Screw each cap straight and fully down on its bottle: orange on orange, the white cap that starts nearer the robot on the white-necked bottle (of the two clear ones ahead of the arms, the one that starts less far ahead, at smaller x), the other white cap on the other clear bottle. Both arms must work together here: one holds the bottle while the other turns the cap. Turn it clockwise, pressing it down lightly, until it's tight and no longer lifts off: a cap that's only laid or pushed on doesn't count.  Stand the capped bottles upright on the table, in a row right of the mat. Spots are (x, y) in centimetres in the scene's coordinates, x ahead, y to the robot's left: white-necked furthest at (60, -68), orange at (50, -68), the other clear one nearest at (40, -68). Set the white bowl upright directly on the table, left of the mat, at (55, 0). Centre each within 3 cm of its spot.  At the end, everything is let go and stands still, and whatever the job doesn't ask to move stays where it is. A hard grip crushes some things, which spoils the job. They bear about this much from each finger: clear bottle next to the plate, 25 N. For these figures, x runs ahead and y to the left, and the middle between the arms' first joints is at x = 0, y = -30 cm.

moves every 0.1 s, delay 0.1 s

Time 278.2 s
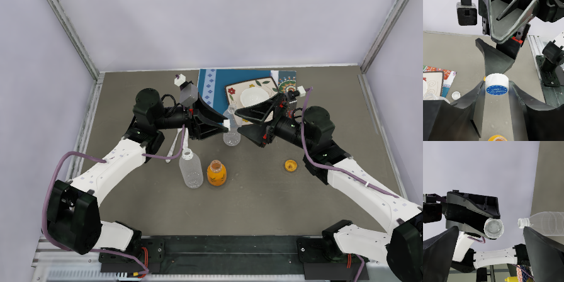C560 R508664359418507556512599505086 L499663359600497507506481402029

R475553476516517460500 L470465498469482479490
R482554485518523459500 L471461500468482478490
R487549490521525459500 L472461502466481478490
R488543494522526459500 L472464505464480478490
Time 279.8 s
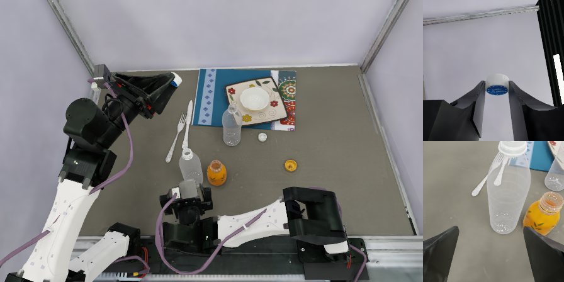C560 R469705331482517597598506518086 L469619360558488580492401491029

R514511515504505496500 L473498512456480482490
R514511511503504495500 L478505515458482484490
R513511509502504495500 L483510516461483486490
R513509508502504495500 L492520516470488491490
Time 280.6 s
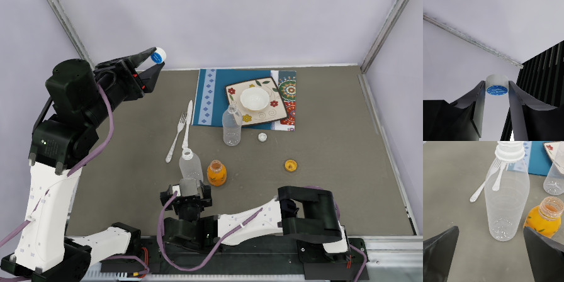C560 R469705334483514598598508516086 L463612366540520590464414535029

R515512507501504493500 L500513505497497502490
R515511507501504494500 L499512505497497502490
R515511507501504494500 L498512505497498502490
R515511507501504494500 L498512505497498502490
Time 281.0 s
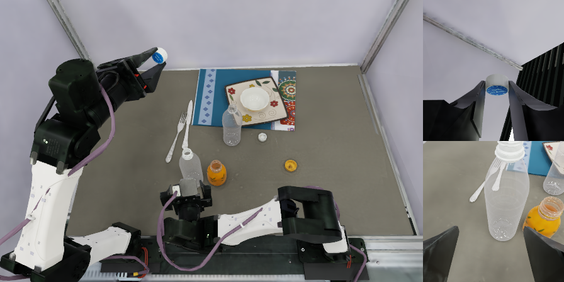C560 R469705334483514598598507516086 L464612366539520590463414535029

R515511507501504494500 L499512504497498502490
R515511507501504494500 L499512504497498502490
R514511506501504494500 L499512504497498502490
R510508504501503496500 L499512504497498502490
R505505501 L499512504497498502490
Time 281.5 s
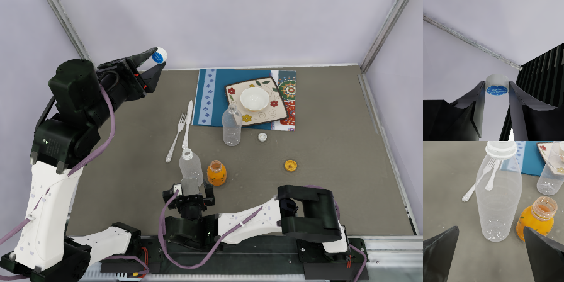C560 R472707336487514598599502513086 L464612366539520590463414535029

R502503500 L499512504497498503490
R502502500 L499512504497498503490
R501502500 L499512504497498503490
R501502500 L499511504498498502490
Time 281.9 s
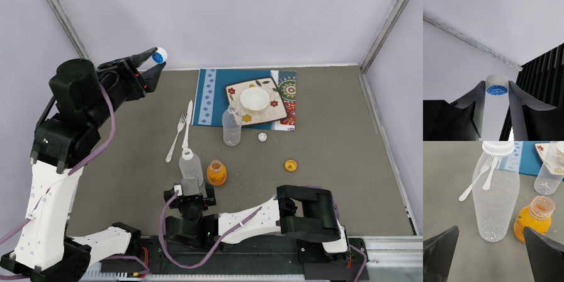C560 R473707336487514598599502513086 L464612366539520590463414535029

L499511503498498502490
L499510503498499502490
L499508502
L500507501
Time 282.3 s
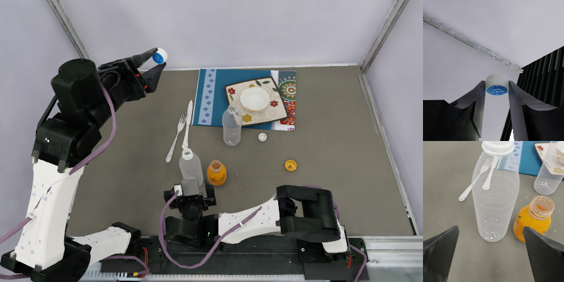C560 R473708336487513598599502513086 L463613367538521590463414536029

L499507501
L499507501
L499507501
L499507501
L499507501
L499507501
L499507501
L499507501
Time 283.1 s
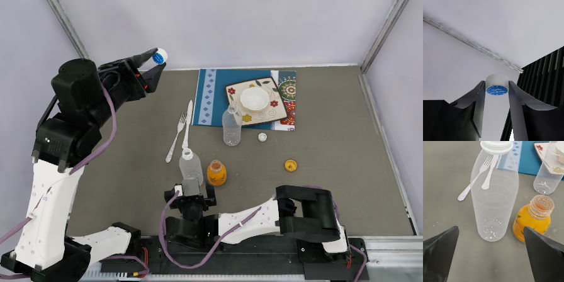C560 R473708336488513598599502512086 L463614367538521590463414536029

L499505500
L499503500
L499502499
hold
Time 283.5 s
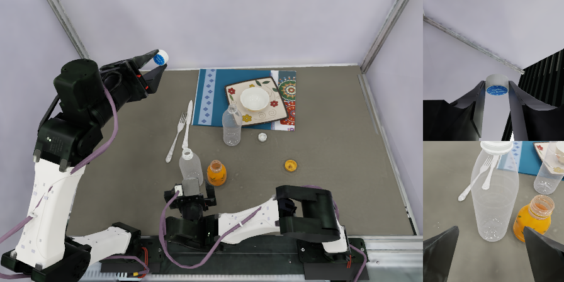C560 R473708336488513598599502512086 L464615367538522590463415537029

hold
R500503511502500500500
R500507521504500500500
R499508530505500500500
R496505531504499500500
R490497525504496501500 L499499498
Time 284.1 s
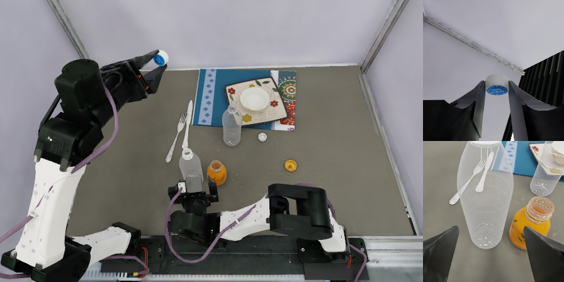C560 R476713343492510599600500508086 L463616368537523590463415537029

R488493518503495502500 L499498498
R487494514503494501500 L500499498
R489496508502494500500 L500499499
R490497508501494499500
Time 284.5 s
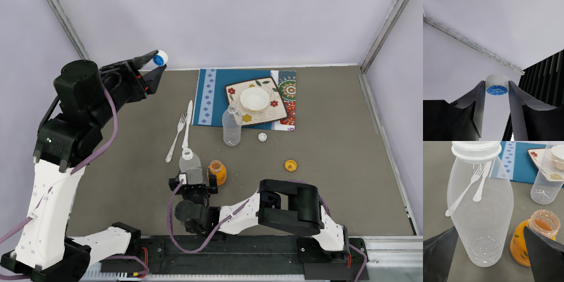C560 R475712348492507599600503508086 L463615367537523590463414536029

R490497507501494499500
R490498508500494499500
R491500510500495499500
R490500510500495498500
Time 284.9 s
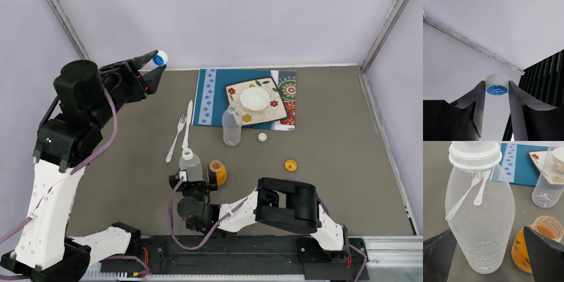C560 R475712351492506599600503508086 L463615367537523590463414536029

R490499507500495499500
R489498504500495499500
R488496502500495499500
R488495501501495500500
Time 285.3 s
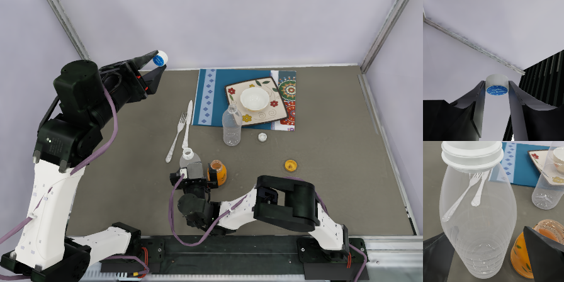C560 R475714353492507599600502508086 L463615367537523590464414537029

R488495501501495500500
R488494501501495500500
R489494501500495500500
R489493501500495500500
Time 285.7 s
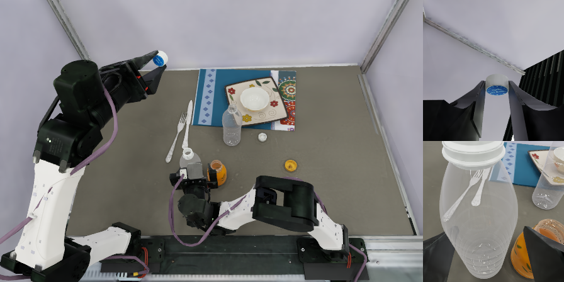C560 R475714353492507599600502508086 L463615367537523590464414537029

R489493501500495500500
R489494501500495500500
R489494501500495500500
R489494501500495500500
R490494501500495500500
R490493501500495500500
R491494501500496500500
R492494501500497500500
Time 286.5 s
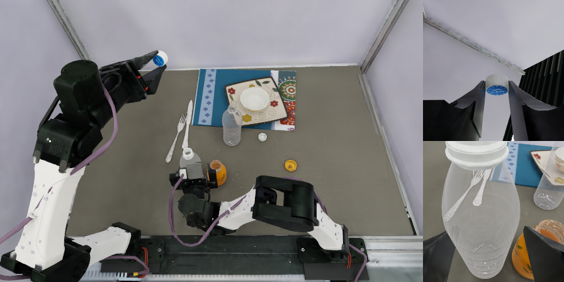C560 R474714353490507599600502509086 L463615367537523590464414536029

R492493501500497500500
R492493501500497500500
R492493501500497500500
R492493501500497500500
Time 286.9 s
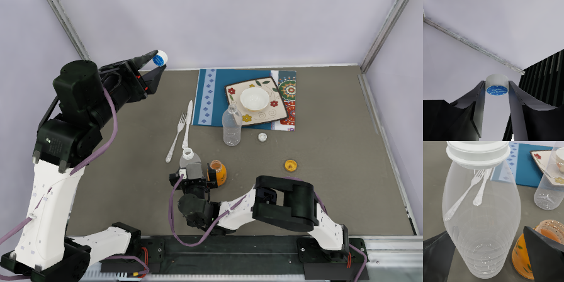C560 R474714353490507599600502510086 L463615367537522590464414536029

R492493501
R492493501
R492492501
R492492501
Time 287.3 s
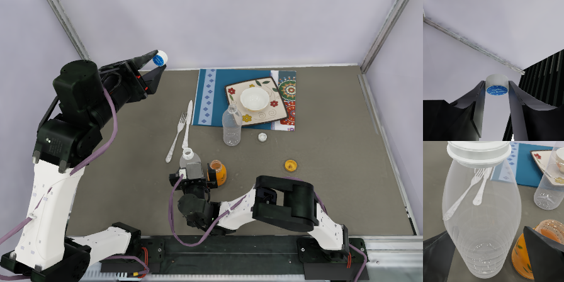C560 R474714353490507599600501510086 L463615367537522590464414536029

R493492501
R493492501
R494491501
R494491501
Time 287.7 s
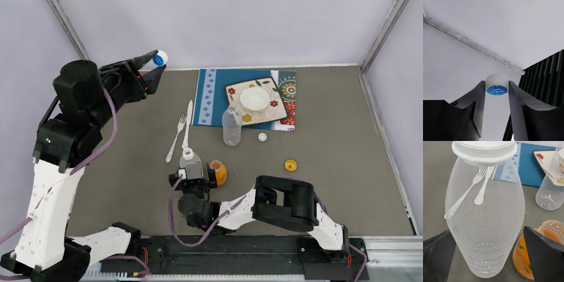C560 R474715353489507599599501511086 L463615367537522590464414536029

R494491501
R494491501501498501460
R494491501501498501460
R494491501501499502460
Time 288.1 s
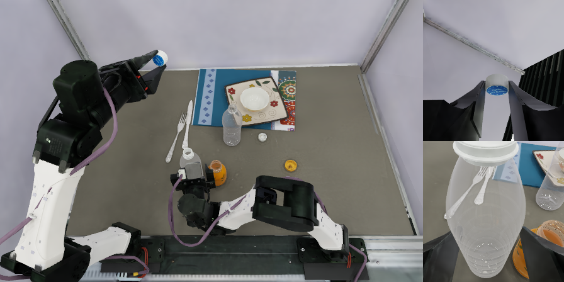C560 R473715353488507599599500512063 L463615367537522590464414536029

R494491501501499502460
R495491501501499503460
R495492501501499502460
R495492501
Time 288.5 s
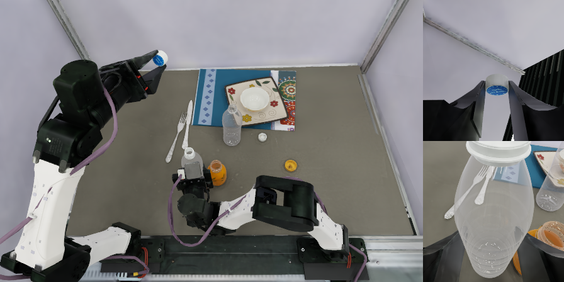C560 R473715353488507599599499512062 L463615367537523590464414536029

R495492501
R495492501
R495492501501499503490
R495481502501499503490
R495469502
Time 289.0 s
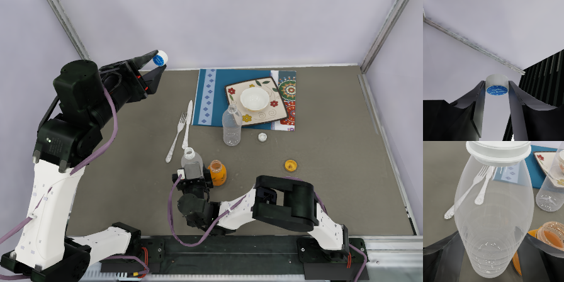C560 R473714353488507599599499512062 L463615367537523590464414536029

R498447511505500501490
R501426518510500499490
R505410531517500497490
R508403540522500495490
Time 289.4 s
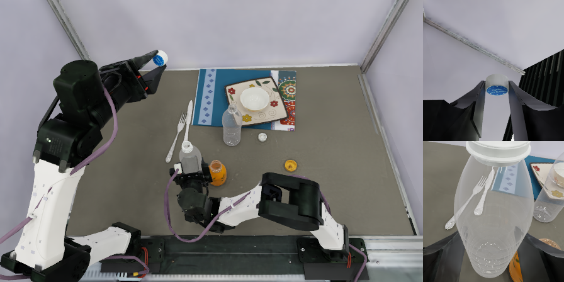C560 R473702357489502599599496511062 L463615367537523590464414536029

R509402544525499492490
R509400544528499491490
R509397542529498490490
R510395540531497490490
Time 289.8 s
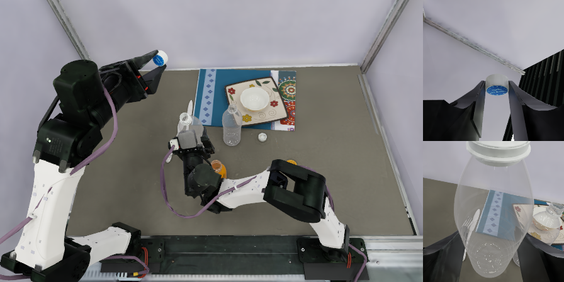C560 R476682371492485599599487506062 L463615367537523590464414536029

R512396539531496489490
R515397538532496489490
R518397538533495489490
R520398536534495488490
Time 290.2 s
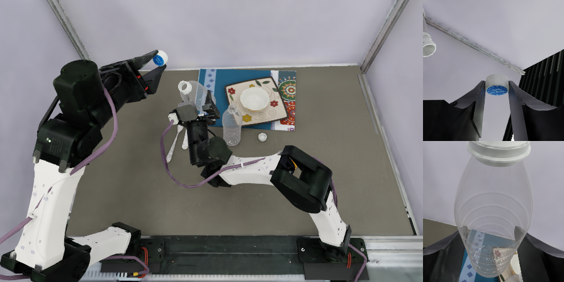C560 R481659386490463592597475500062 L463615367537523590464414536029

R517405539537495486490
R513412542540495484490
R504427544543495481490
R492451547542496477490
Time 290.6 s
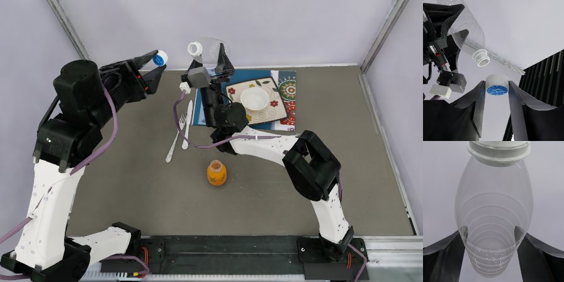C560 R493628405487431572594469487062 L463615367537523590464414536029

R475473527536496477490
R465479503530496478490
R463479474520496485490
R465474455514495491490
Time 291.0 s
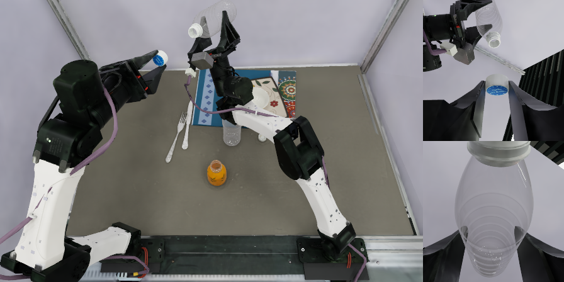C560 R490624416473418550587456476062 L463615367537523590464414536029

R473479457508496495490
R482481463506497498490
R494481472505499500490
R502480478504500501490
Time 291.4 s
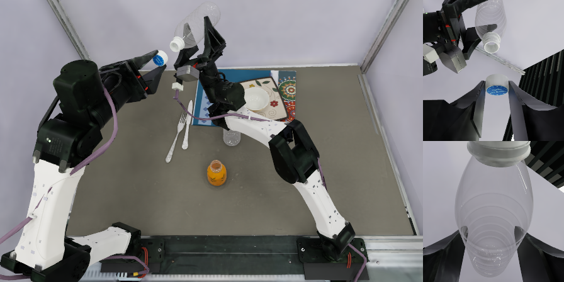C560 R481623407466417545585453477062 L463615367537523590464414536029

R504482482503500501490
R503484484
R503484484503499502490
R502486485503499502490
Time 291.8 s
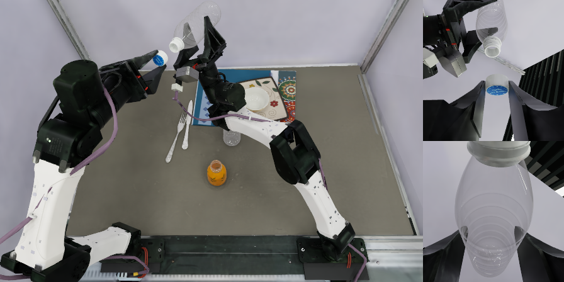C560 R482622407466417544585453476062 L463615367537523590464414536030

R501486485502499502490
R501486486
R501487486
R501487486
R501487486
R501487487
R502487486
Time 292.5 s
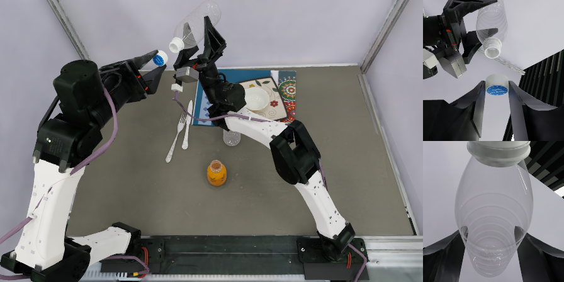C560 R481621406466417544585453476062 L463615367537523590464414536030

R502487488
R503489490
R503490492
R503491492
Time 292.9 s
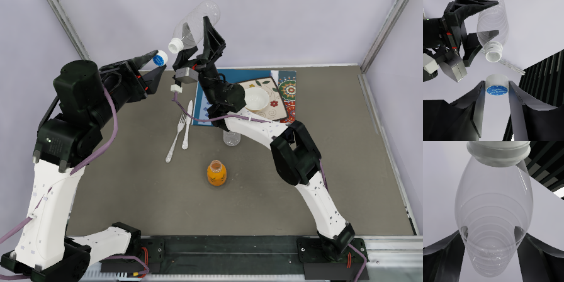C560 R481620405466416544585453476062 L463615367537523590464414536030

R503491492
R503491492
R503491492
R503491492
R503491493
R502493494
R501497497
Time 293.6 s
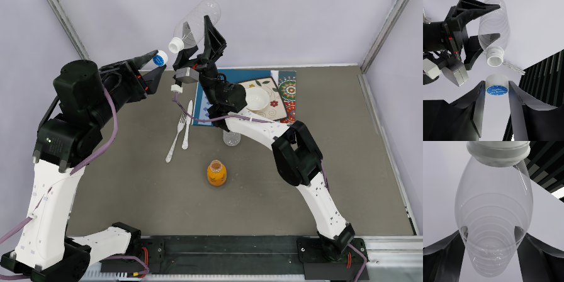C560 R482618403467415542586455476062 L463615367537523590464414536030

hold
R498504502
R498504502
R498504502 L502500502
R498503502 L503500503
R498504502 L505500505
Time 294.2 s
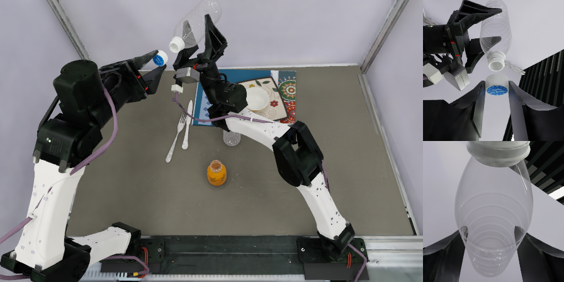C560 R482617402468415542586455476062 L464615367537523590464414537030

R499503502 L506500507
R499503502 L505499507
R499504502 L505497507502500499490
R499504502 L505495508503500498490
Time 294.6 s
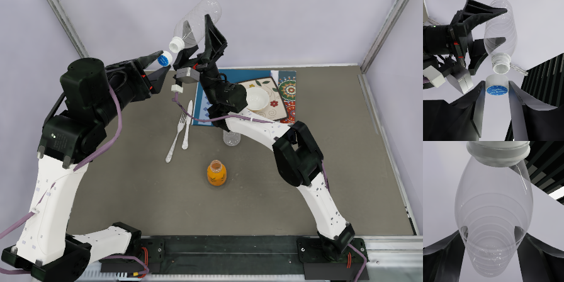C560 R482617402468415542586455476062 L465617368538525589465415538030

R499503502 L505494508503500498490
R499503502 L506494509503500498490
R499503502 L507496510503500498490
R499503502 L506495508503500498490
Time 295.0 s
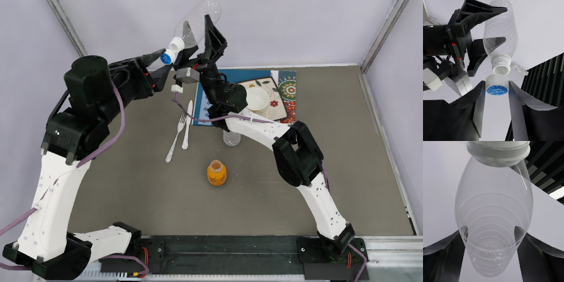C560 R482617402467415542586455476062 L467617370539524589465414538030

R499502502 L505494509503500498490
R499503502 L505496510502499498490
R499502502 L504497510502499498490
R499503502 L504496510502499498490
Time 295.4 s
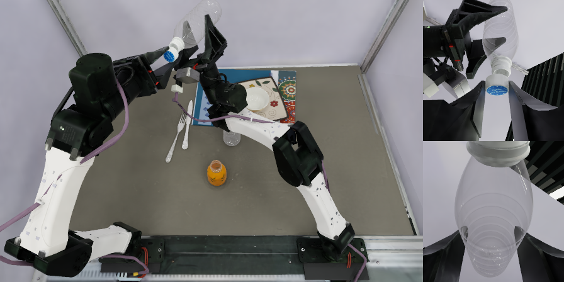C560 R482617402467415542586455476062 L469618372539524589466414538030

R499502502 L503495509503499498490
R499503502 L502494508503499498490
R499503502 L503495510503499498490
R499502502 L503497511502499498490
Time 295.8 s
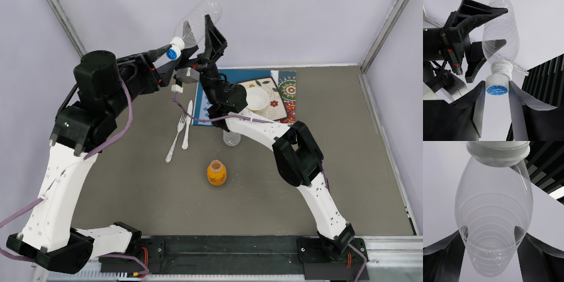C560 R482617402468415542586455476062 L469617374539523589465414537030

R499502502 L503498510
R498502501 L503500511
R497502501 L504502512
R497502501 L504503511
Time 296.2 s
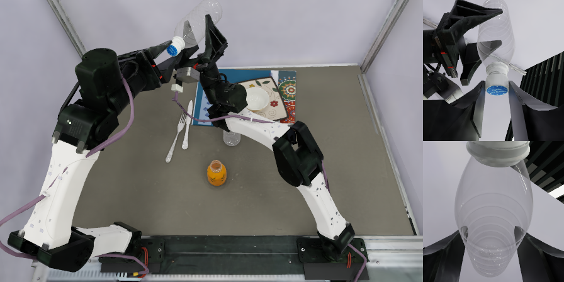C560 R483617403468415543586455475062 L470616376538521590464414535030

R497502501 L504503511
R497502500 L504503510
R497502500 L504503511
R497502500 L505503512
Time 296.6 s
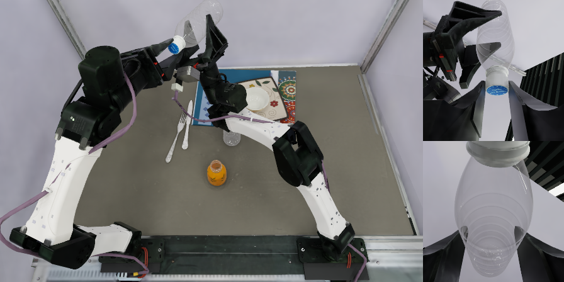C560 R483618403469416544586456475062 L470616378538521590464414535030

R496501499 L500500500
R495501498502499498490 L500500500
R495501497502498498490
R495500497502498498490
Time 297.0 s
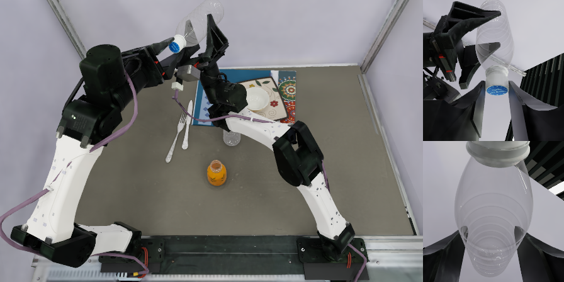C560 R484618404470416545586456475062 L471616378538521590464414535030

R495500497502498498490 L500500500502502508490
R495500497502498498490 L500499500503505516490
R495501497502498498490 L500499501505507523490
R495501498 L500500504506508526490
R494502499 L502500504509509527490
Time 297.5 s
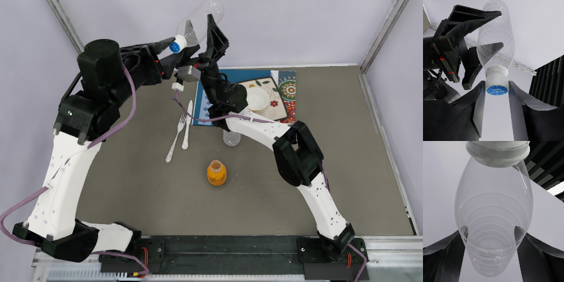C560 R484617403470415544586457475062 L471616378539525589480409535030

R494502499 L502500504510509528490
R494502499 L502500505512509528490
R493502499501499497490 L501500505512509528490
R494502499 L501500505513509528490
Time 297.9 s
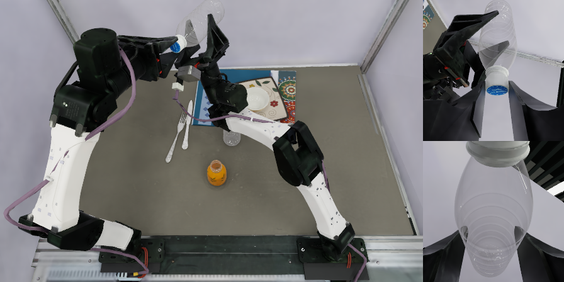C560 R484617403470415544586456475062 L471615378539527588503404529030

R494502499 L501500504513509528490
R494502499 L502500505513509528490
R494502500 L501499505513508527490
R495502500 L502499505513508527490
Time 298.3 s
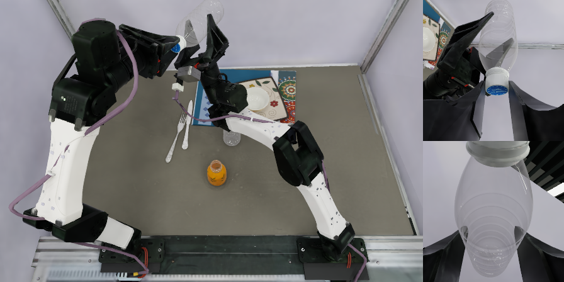C560 R484617403469415543586456475062 L471614379539528588532407516030

R496502500 L502499505513508527490
R496502500 L503499504513508528490
R496502500 L504499505513508528490
R496502500 L505500507513508528490
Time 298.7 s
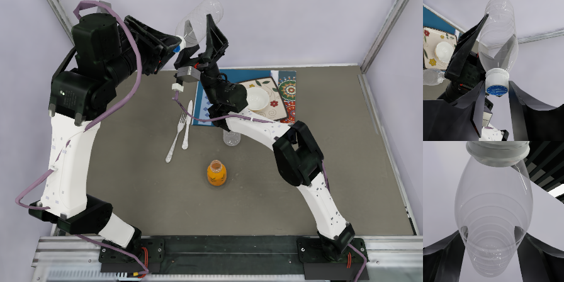C560 R483617403469415543586456475062 L471614380538529588555417503030

R496502500 L504500507514508527490
R496502500 L505500507514508527490
R496502500 L505500507514508527490
R496502500 L505500507513508528490
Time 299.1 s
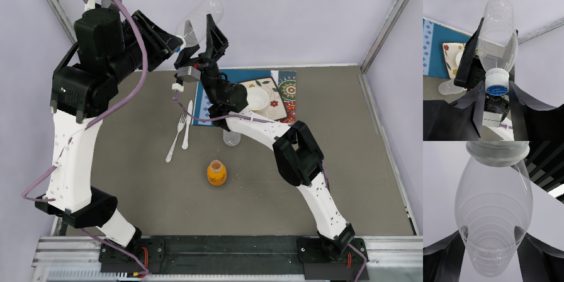C560 R483617403469415543586456475062 L471613380538529588574434490030

R496502500 L505500508513508528490
R497502500 L506501507513508528490
R497502500 L506501507513508527490
R496502500 L506501507513508527490
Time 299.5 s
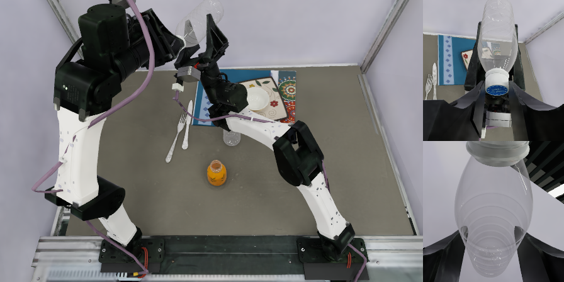C560 R483617403469415543586455475062 L472612380537529588587456478030

R496502500 L506501507513508527490
R497502500 L506501508513508528490
R496502500 L506501508513508528490
R497502500 L506502508513508528490
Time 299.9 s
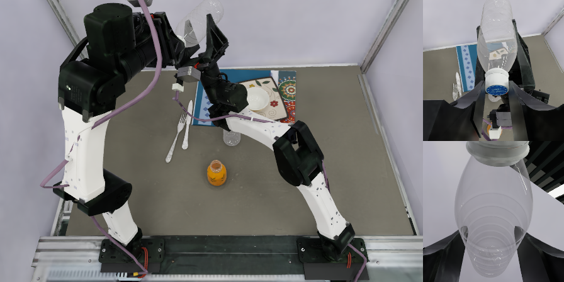C560 R483617403469415543586456475062 L473611380537528589593481467029

R496502500 L506502508513508528490
R496502500 L507503508513508528490
R496502500 L507503508513508529490
R495503501 L500500500500500500490
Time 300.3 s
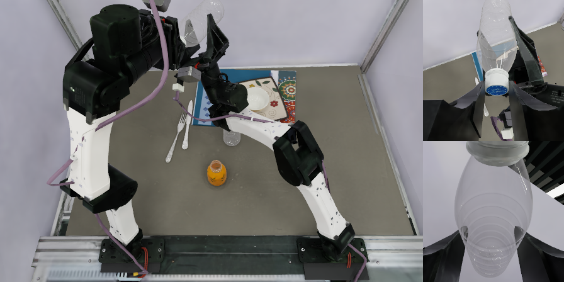C560 R484617403469415542586456474062 L474611379537527589592502461030

R494504502 L500500500500500500490
R494504502 L500500500498499496490
R496503501 L502499499
R496503501 L502499499
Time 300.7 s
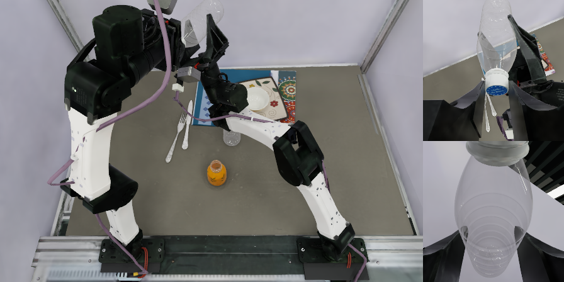C560 R483617403469415542586456475062 L473611379536528589592507461029

R496503501 L502499499
R497503501 L502499500
R498503502 L503499501
R499503503 L504499502
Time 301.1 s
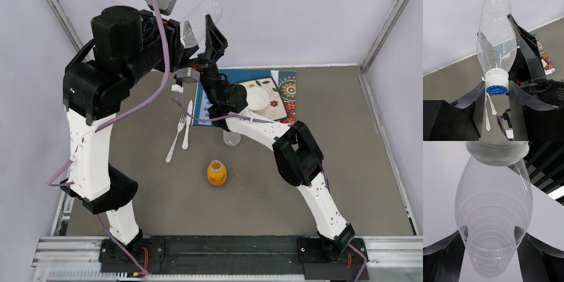C560 R483617402468415542586455475062 L473611378536528589592507461029

R499503503 L504499502
R499503503 L504499502
R499503503 L504499501502502502490
R500503503 L504498500503503505490
R500503503 L504498498506505511490
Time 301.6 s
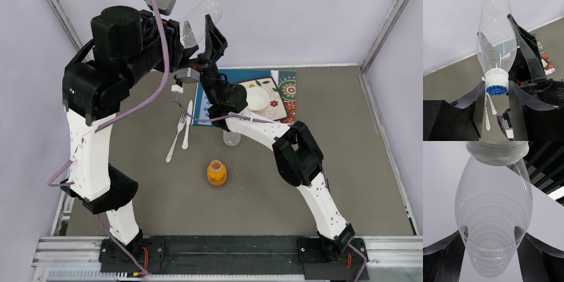C560 R483617402468415541586455475062 L473611378536528589592507461029

R500503503 L503497496508506515490
R499503504 L501497494507506514490
R499504504 L499497492506506511490
R498504504 L498497492504505508490
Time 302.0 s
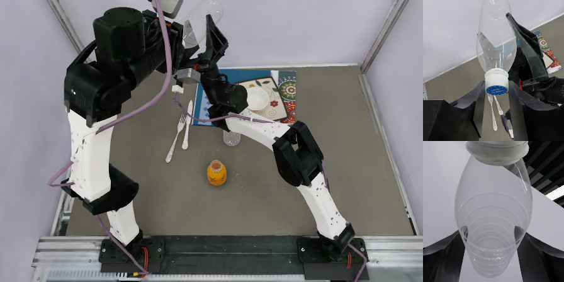C560 R483616402469414541586456474062 L473611378536528589590515459029

R498504504 L497496490503504506490
R499504505 L497495488503504504490
R501504506497500501490 L498494488503504503490
R501504507497500501490 L497494486503504502490
